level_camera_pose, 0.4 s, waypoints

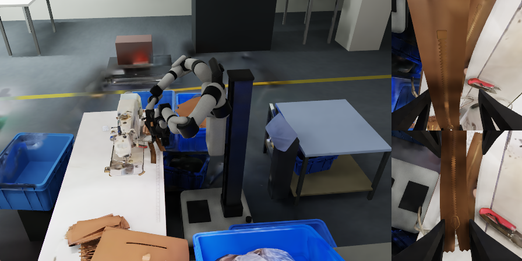R -253 1163 1682, 15 80 -57, -92 -10 -39, 26. L -220 1163 1593, -29 95 15, -90 -21 -39, 50. Base. Camera 1245, 0 56 83, 100 0 0
R437791671515580443408490461026 L445791648471595515410479461050 B500500500

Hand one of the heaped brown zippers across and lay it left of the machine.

R437791671516580442408491462020 L445792648472595516410480461051
